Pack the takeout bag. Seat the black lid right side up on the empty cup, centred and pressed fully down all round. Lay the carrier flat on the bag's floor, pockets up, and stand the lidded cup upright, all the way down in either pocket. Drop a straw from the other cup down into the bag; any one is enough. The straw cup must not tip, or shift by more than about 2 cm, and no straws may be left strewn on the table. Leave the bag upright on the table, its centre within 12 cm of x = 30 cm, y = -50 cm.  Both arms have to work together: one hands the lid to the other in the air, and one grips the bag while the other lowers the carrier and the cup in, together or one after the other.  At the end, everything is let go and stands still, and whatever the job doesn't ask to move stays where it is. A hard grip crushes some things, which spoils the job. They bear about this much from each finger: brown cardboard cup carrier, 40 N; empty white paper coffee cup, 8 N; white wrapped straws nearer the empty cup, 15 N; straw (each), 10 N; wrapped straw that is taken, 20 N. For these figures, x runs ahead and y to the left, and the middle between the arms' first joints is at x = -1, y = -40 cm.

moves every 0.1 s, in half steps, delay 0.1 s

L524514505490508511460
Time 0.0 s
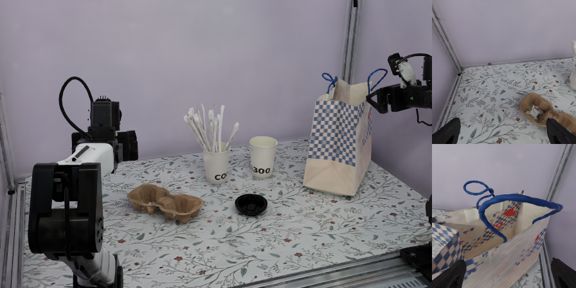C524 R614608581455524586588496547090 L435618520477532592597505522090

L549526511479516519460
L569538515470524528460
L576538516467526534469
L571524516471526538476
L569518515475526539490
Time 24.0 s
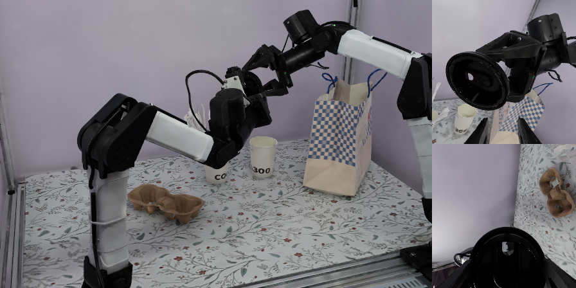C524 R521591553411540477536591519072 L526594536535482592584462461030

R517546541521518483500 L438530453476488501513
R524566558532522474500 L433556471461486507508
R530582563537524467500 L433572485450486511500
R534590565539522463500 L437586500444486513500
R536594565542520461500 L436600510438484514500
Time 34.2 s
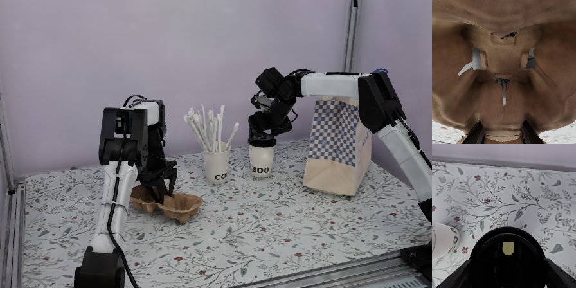C524 R536651609472581551589503545072 L467671544520597484552503586034

R514522486493498491500 L513376494531526498500
R512516487495498491500 L517358492541534497500
R512512487495498493500 L519362491541536497500
R509504491497498494500 L522368485542540500500
R507496493499500496500 L523382479542544500500
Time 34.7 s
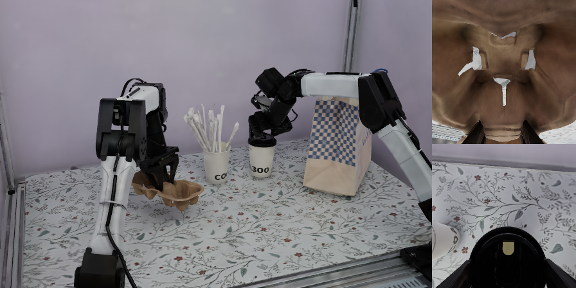C524 R536651609472581551589502545072 L468656540520597489563496578033

R507494493 L517412482534536503500
R504478497 L516404486540538501500
R502462498502500498500 L518396488548542502500
R504438488502502500500 L519390476552546503500
R507426475502506500500 L524380475558550502500
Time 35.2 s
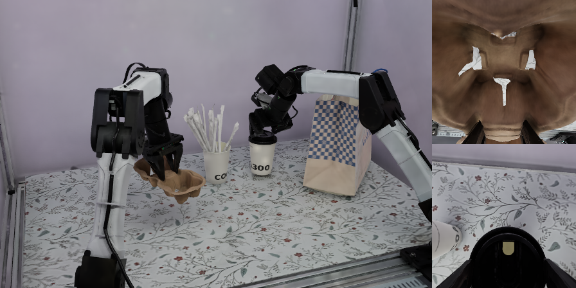C524 R537647608472582551589502545072 L472645531519598494578488562033

R518422442500516498500 L525378477560550502500
R524416414500524498500 L525384481562550504500
R534420396502530498500 L522398485558546506500
R536416386504530501500 L520406489554542505500
R540424398508530503500 L517414496550536505500
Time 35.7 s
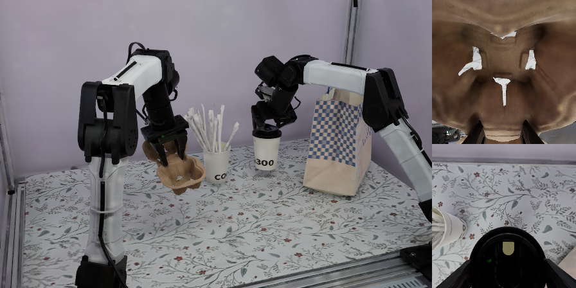C524 R539639599479584551593501537072 L476630520520598509591478535033

R548438414508532503500 L517416496550534505500
R555456419506532501500 L517416494552534505500
R557466423504530501500 L517416492552532503500
R561468419506530501500 L517410492554532503500
R568466418508528501500 L517408492554530503500
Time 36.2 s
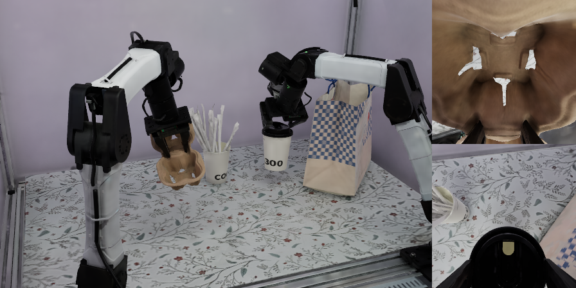C524 R546632582486584553597502523072 L479621514521596520596476513033

R571466425508528501500 L519412496552530503500
R576468430508528501500 L519414494552530503500
R582472434508528501500 L517414492552528503500
R583482437506526499500 L517414492552528503500
R589486439506526497500 L517410492554528503500
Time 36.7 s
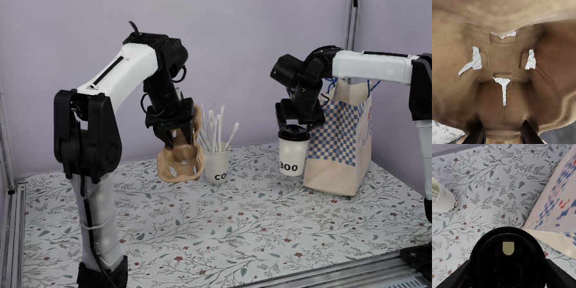C524 R556630569493584554600502509072 L482612507523592531597478492033

R591488442508526499500 L517408492556528504500
R592492446508526497500 L517412492554526503500
R596496448508526497500 L517410492554526503500
R597496453508524497500 L517406492554524501500
R597502457507524495500 L517408494554524501500
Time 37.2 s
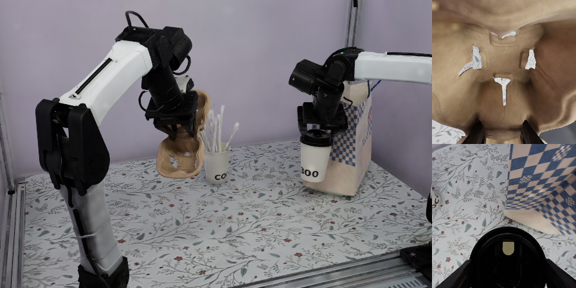C524 R570629559499584555600503496072 L485604500526587541595485472033

R600504461507524495500 L517406492556524502500
R602508463507524495500 L517402490557524500500
R602512465507522495500 L515404492557522500500
R605516470507524493500 L512418504547514496500
R604518476507524493500 L506430515539506495500
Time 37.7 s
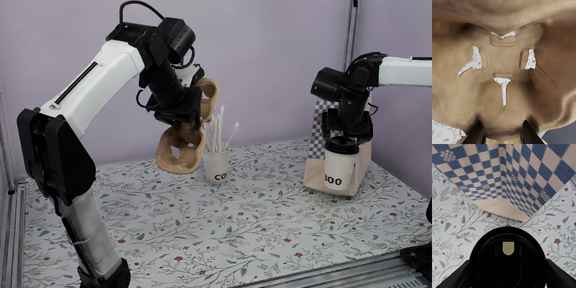C524 R586631551505584554599504484072 L487597493531581551589495454033

R603522482505524493500 L505440523531500492500
R607528486505526491500 L507444525529500492500
R609530486505526493500 L509444523528500490500
R605530486505524491500 L509444523528500490500
R605532488505524491500 L509446519526500489500
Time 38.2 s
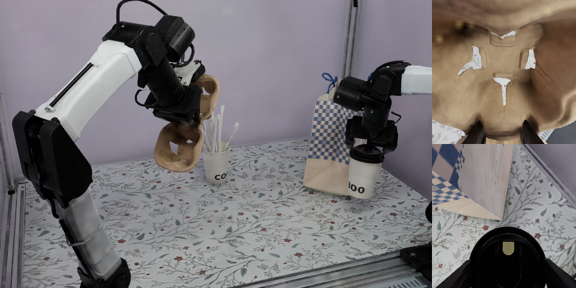C524 R602636548513584553596504471072 L487595493530579554588499453033

R598532491505524491500 L508450515522500489500
R594534492505522491500 L507460511517500490500
R569526497505516491500 L503474506511500493500
R557520500507512493500 L503490504
R546518500507510493500
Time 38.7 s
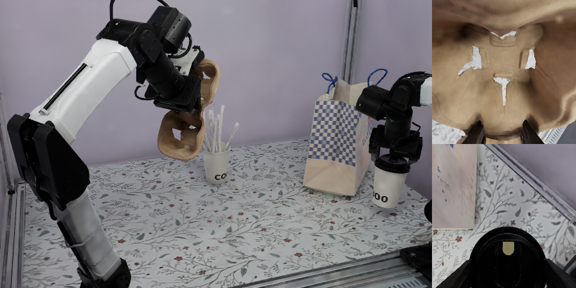C524 R617641546521584550590503457072 L488589495533571562588500452033

R546520500505510493500 L502506500
R542518500505508493500 L502508500
R536516501505506493500 L502508500
R532516500505504493500 L502508500
R530514500503502492500 L502508500
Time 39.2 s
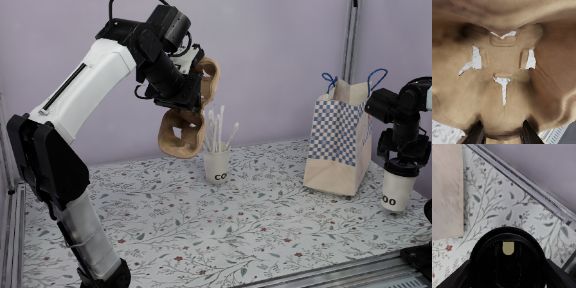C524 R624644546524584549587504451072 L488588496534570563588500452033

R528514500503502492500 L502508500
R528514500503502492500 L500506500
R525516497503502492500 L500506500
R518512498503500492500 L500504498
R512510500503500492500 L498504498
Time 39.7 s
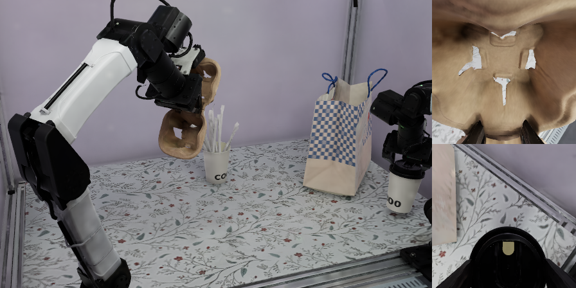C524 R628645545526583549586503448072 L488588496534571562588500452033

R510508499503500494500 L498504498
R510508499503500494500 L498504498
R512508500503500492500 L498504498
R510506499503500494500 L498504498
R508502501503500494500 L498504498
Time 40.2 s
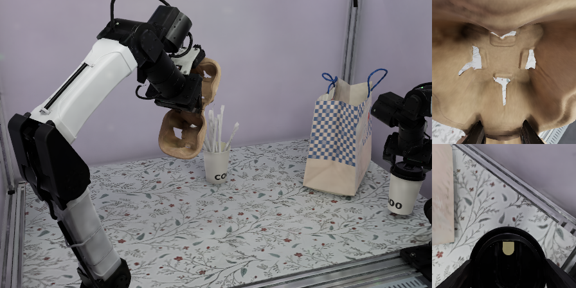C524 R628646545527583549586503448072 L488588496534571562588500452033

R506498503 L498504498
R504498503 L498504498
hold
hold
hold
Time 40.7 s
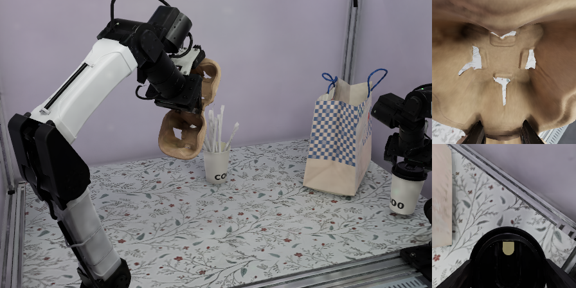C524 R629646545529582550586502448072 L488588496533571562588500452033

hold
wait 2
R500510500
R500516500
R498518500
R498516502
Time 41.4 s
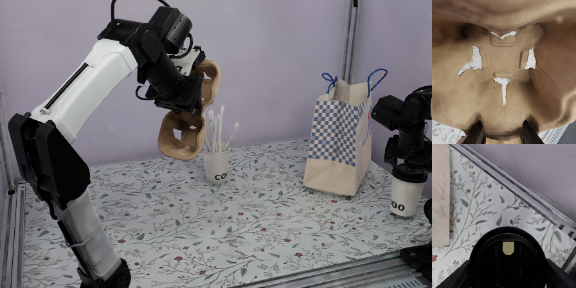C524 R629648545529582549586500448072 L488589496533571562588500452033

R496514503
R496512503
R496512503
R496512503
R496510501
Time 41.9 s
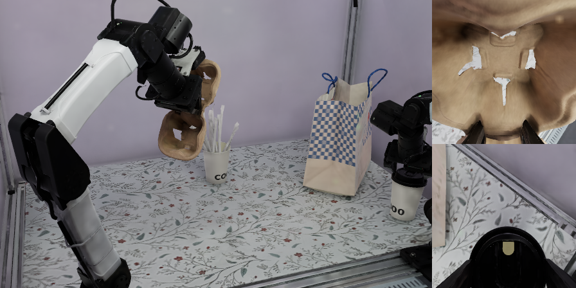C524 R630651545529582549586500448072 L488589496533571562588500452033

R496508501
R496508501
R496506501
R496508501500500502514
R496508501500500502512
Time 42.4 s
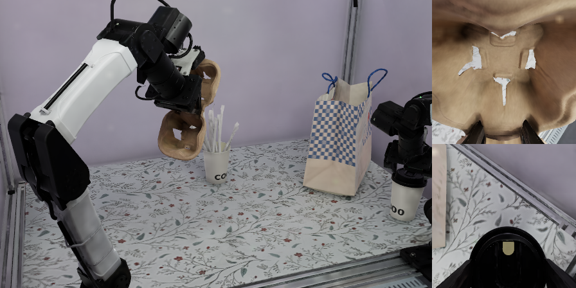C524 R630651545529581550586501448073 L488589496533571562588500452033

R496506499498500502509
R496500499
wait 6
R496498499
hold
hold
hold
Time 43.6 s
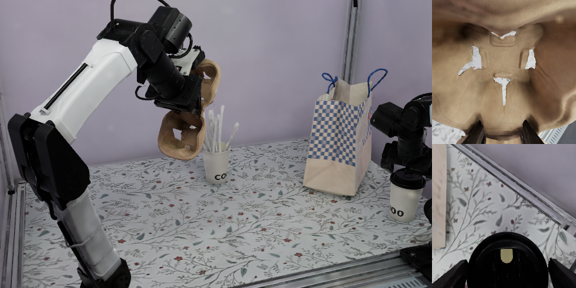C524 R629652546529582550586502448084 L488589496533571562588500452033

hold
hold
hold
hold
hold
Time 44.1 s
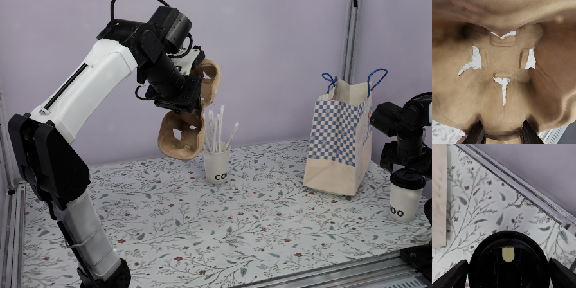C524 R629652546528582549586501449084 L488589496533571562588500452033

hold
R497470490
R492438483
R486406486504502499500
R481392489508504497500
R481394509513510490495
R480390530522514485495
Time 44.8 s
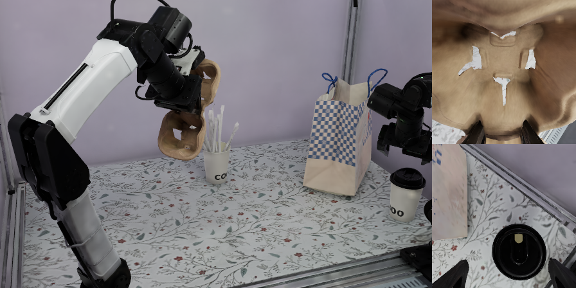C524 R623637545523582552587507450083 L488589496533571562588500452033

R476392555531520480490
R472392571539520479490
R471392583545522482490
R470388589549522482490
R467386592553520483490
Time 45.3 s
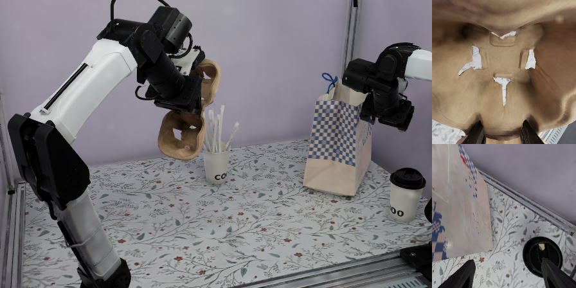C524 R613619556532572561583510445068 L488589496533571562588500452033

R463388594555520483490
R463388594557520483490
R461384594558520486490
R479414566546514488490
R499442534532510488490
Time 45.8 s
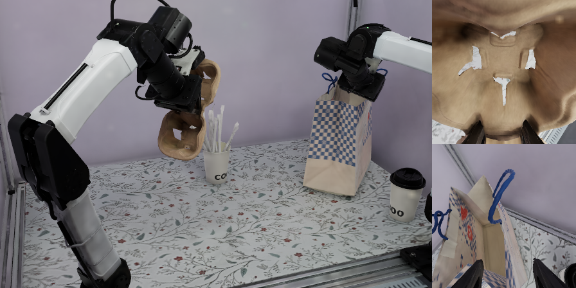C524 R602601575542553574577522441050 L488589496533571562588500452033

R515464510519508491492
R513470506515506492495
R512474504515506494500
R512478504513504494500
R510484503511504493500
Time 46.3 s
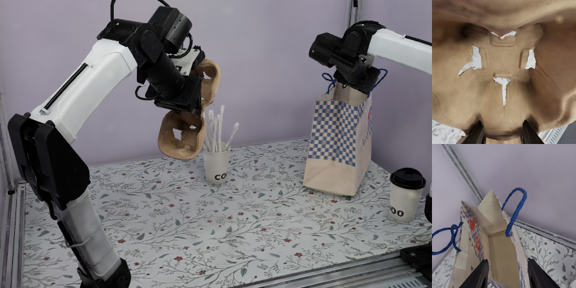C524 R601597577545546577576524440040 L488589496533571562588500452033

R508488501507502495500
R504492501
hold
hold
hold
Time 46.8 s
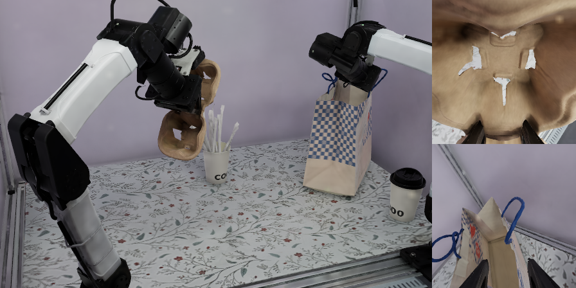C524 R603595578548542577576524440040 L488589496533571562588500452033

hold
R509506511500508502500
R517512521500514502500
R521514527500518500500
R522516529498518500500
R515512524498514498500
R514508518498512500500
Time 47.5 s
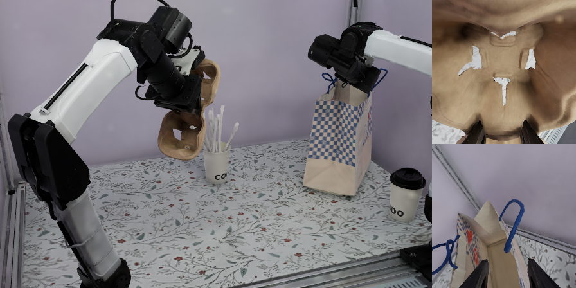C524 R604597581552542575572526436040 L488589496533571562588500452033

R514504516498512500500
R516506516498512500500
R518510517496512497500
R518512515496512497500
R515508512496510497500
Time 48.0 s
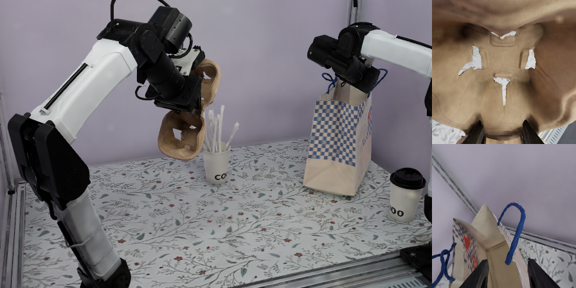C524 R606598584555542572568527432040 L488589496533571562588500452033

R511506508496506497500
R507504505497504496500
R508502503
R508502503
R508502503496504497460
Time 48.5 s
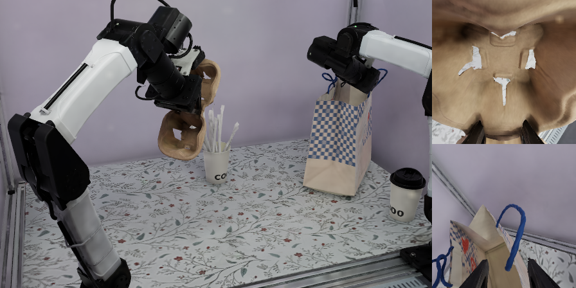C524 R607598584557542571567527431040 L488589496533571562588500452033

R506502503498504498460
R504504503498502498478
R502504500500502500495
R502504500500500500495
R500504500500500500495
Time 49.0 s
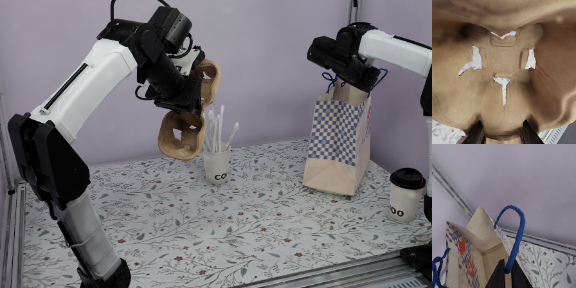C524 R608598585558542570566525429005 L488589496533571562588500452033

R500504500
R500504500
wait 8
R498478498498496500495
R495454495498492500495
R485432490498480500495
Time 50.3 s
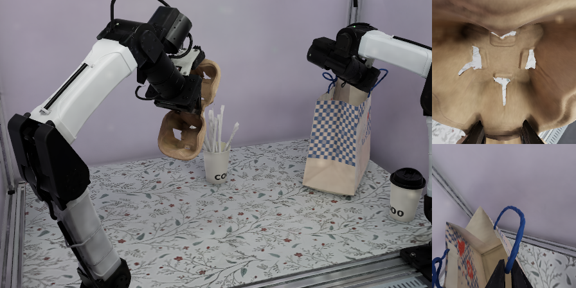C524 R608598585559541570566525429005 L488589496533571562588500452033

R476418485496466499495
R467430475494454499495
R460432468496444503495
R450436465501438508495
R444448468501434508495
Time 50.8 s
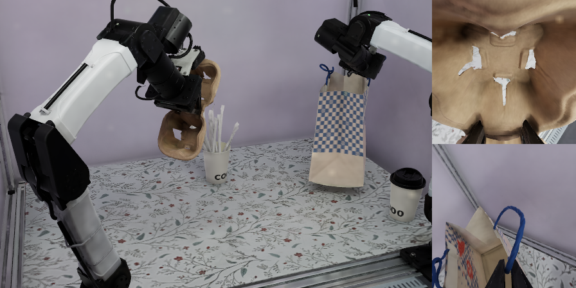C524 R606588582548541578578521441005 L488589496533571562588500452033

R436460477501432506495
R428468482501430506495
R424470484501430506495
R422466481503428508495
R420464479505428511495
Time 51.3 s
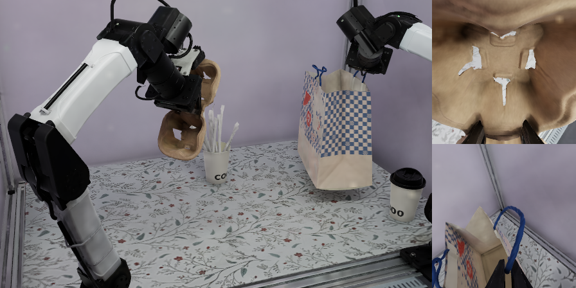C524 R601585577521543588593519468005 L488589496533571562588500452033

R421464475507426511495
R421462473507426511495
R419460473507426511495
R419460473508426513495
R421462473508426513495
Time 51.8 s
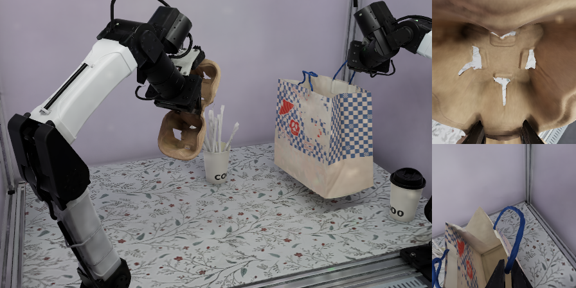C524 R593585573490546588598518502005 L488589496533571562588500452033

R419464469508424513495
R416458464510424513495
R412456462512424516495
R411456460512422516495
R411454458514422516495
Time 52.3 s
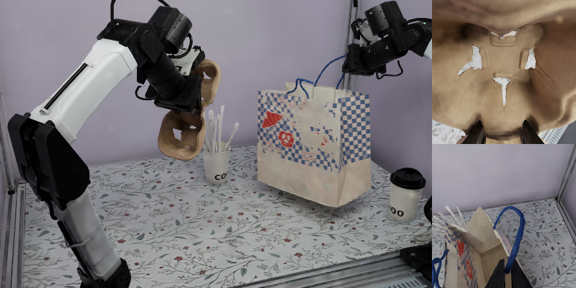C524 R584587569461549578592520534005 L488589496533571562588500452033

R411454456514422516495
R407454455514422516495
R405458455514422516495
R401462458514422516495
R399462458514422518495
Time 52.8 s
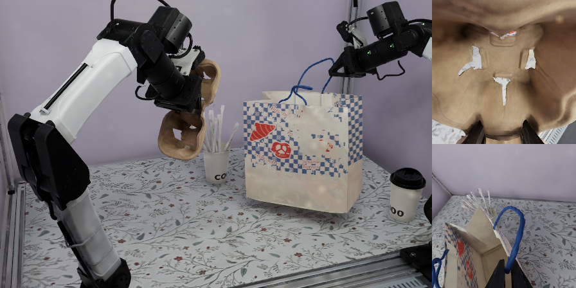C524 R574588564437550559575523562005 L488589496533571562588500452033

R399458456516422518495
R401454454515422520495
R399448454517422522495
R399440452519422525495
R398440448519422525495
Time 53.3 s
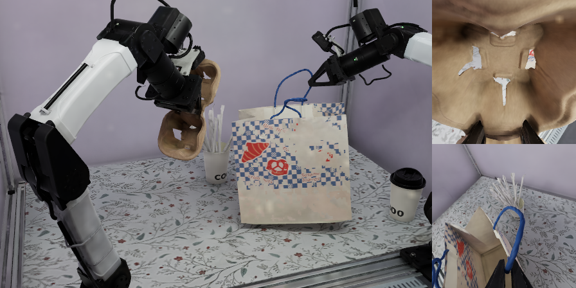C524 R560594561421552531550526583005 L488589496533571562588500452033

R399446444517422524495
R397450440515422524495
R398456434513420524495
R404460433511422522495
R416464432508428519495
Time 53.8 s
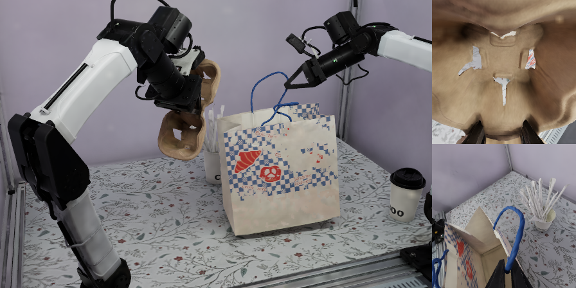C524 R546595559413549507522526594005 L488589496533571562588500452033

R432466434506436519495
R446468434504444519495
R458470438502452516495
R464470441500458516495
R469470443498462514495
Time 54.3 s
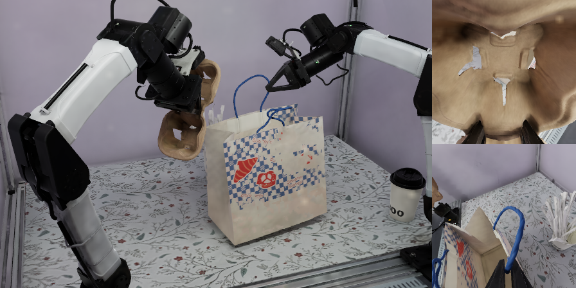C524 R533596556413547484495523597005 L488589496533571562588500452033

R471472446498464514495
R473474448496466514495
R475476448496466514495
R474476450494468513495
R478476451494472513495
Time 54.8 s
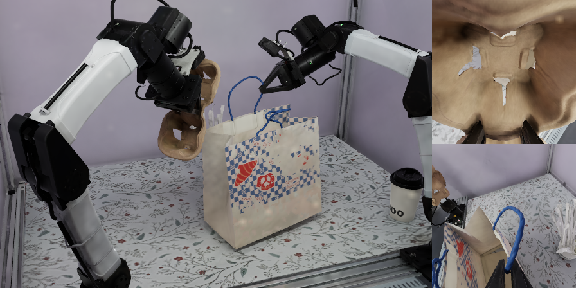C524 R530596554415547477485522597005 L488589496533571562588500452033

R484474453494474511495
R488474454494478511495
R490474456494478511495
R492474457494480511495
R492474457494480511495
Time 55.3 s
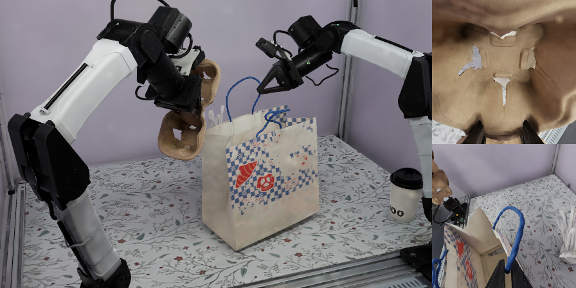C524 R528597553415546474482522596005 L488589496533571562588500452033

R491474460494482511495
R494474473496486512495
R498474486498490512495
R501480494501494508495
R500486500501498506495
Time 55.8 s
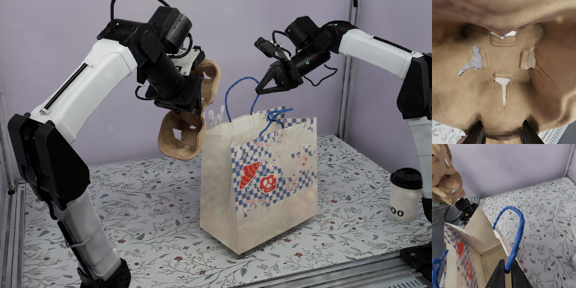C524 R527595548416543466474524594005 L488589496533571562588500452033

R499494504
R499500504
R499500504
R499500504
R499502504
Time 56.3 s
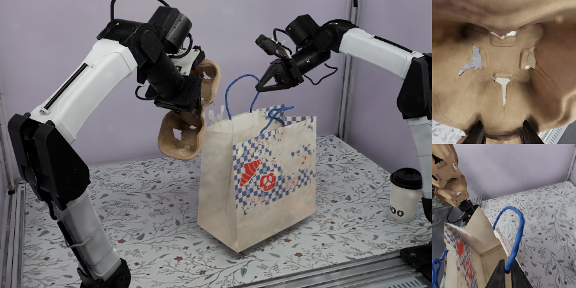C524 R527593547416541465472523593005 L488589496533571562588500452033

hold
hold
hold
hold
hold
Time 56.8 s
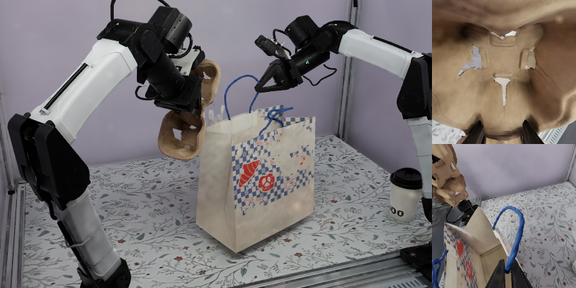C524 R527594548416541465472522593005 L488589496533571562588500452033

R502496500
R502496500
R502496500
R502496500
R502496500
R502508498502492500495
R504520497502484502495
R504526497502482502495 L519486521506500499500
R502532498498484502495 L539474540515500496500
R500534502496488501495 L552466551519500496500
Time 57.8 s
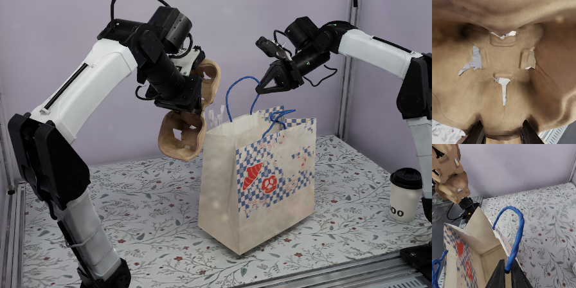C524 R527595547417541463468520593005 L489589496533571562588501452033

R499528504494490501495 L560456563523498493500
R499526504494492499495 L562446567528496490500
R499520504494494499495 L556444564528496490500
R499522504492494499495 L560448565526494487500
R499520504492496499495 L560450565524492485500
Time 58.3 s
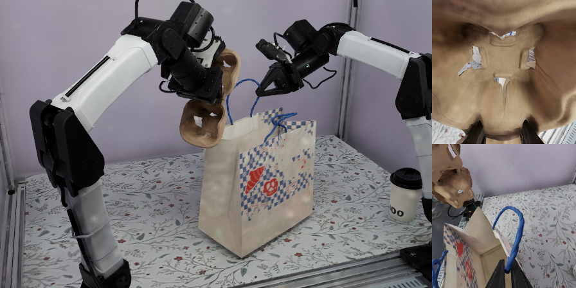C524 R527596546418541461466519592005 L499585505535565567587504451033

R499522504492496499495 L558454562522492485500
R499522506492496497495 L540460546518492486500
R497518504494498497495 L533462539516492486500
R498510502 L530464532516492486500
L532464533516494486500
